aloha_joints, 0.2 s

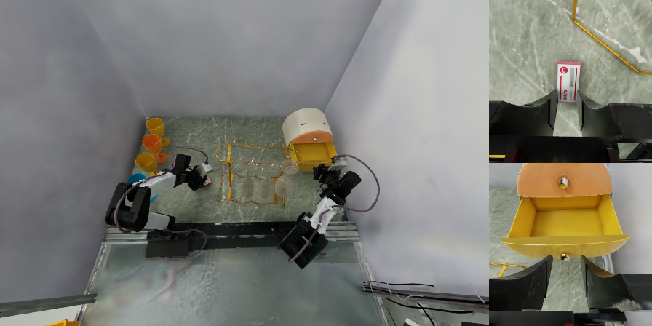R joints -46 46 21 2 -46 -16, 260 -410 167, 97 4 -25, 4 -100 0, 50. L joints -15 79 31 -14 25 40, 249 183 29, 32 -53 -78, -87 -50 -2, 32. Camera -193 1 961, 52 -4 -85, -2 -100 4
[-0.267, 1.377, 0.549, -0.240, 0.431, 0.690, 0.37, -0.804, 0.795, 0.374, 0.038, -0.808, -0.287, 0.57]

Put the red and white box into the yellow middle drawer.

[-0.242, 1.185, 0.546, -0.256, 0.479, 0.605, 0.00, -0.853, 0.748, 0.561, -0.217, -0.890, -0.168, 0.57]
